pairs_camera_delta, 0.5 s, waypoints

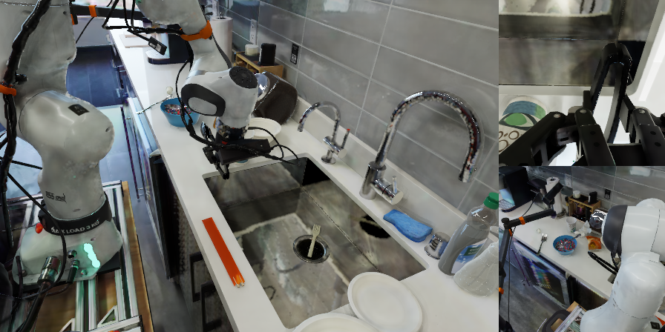R -85 -5 1002, -21 59 78, -90 20 -39, 30. Camera 798, 6 -82 -57

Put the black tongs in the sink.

position x=-7 y=+67 z=-89 rotation rx=-4.8 ry=-7.7 rz=+3.8 grip=-30
